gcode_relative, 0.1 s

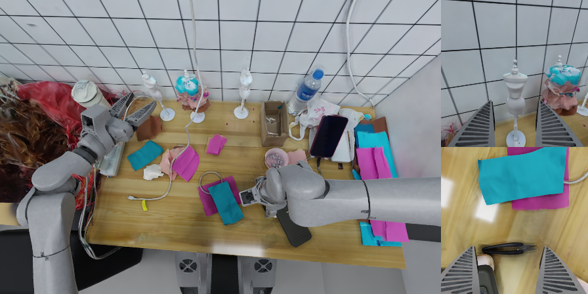R 223 -140 24, 0 -1 -100, 97 25 0, 118. L 524 268 206, 87 -35 -34, -37 -93 0, 78. Base. Camera 141 -9 788, 34 3 -94, 0 -100 -3

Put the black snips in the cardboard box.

T1 G91 G1 X0.0 Y0.3 Z-1.6 A0.2 B-0.1 C0.2 S119.6
T2 G91 G1 X0.0 Y0.0 Z0.0 A0.0 B0.0 C0.0 S80.5
